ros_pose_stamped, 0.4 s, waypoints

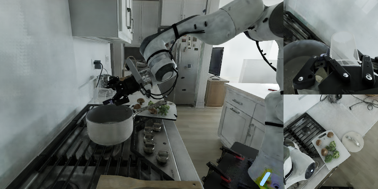R 585 455 220, 46 82 -35, 83 -25 51, 62. Camera 51 754 421, 67 -68 -30, -70 -71 2
pose: {position: {x: 0.5847, y: 0.4555, z: 0.2202}, orientation: {x: -0.562, y: -0.598, z: -0.554, w: 0.139}}
gripper: {position: 0.0624}

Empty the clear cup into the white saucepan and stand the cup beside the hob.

pose: {position: {x: 0.6235, y: 0.3910, z: 0.2391}, orientation: {x: -0.319, y: -0.795, z: -0.511, w: -0.073}}
gripper: {position: 0.0225}
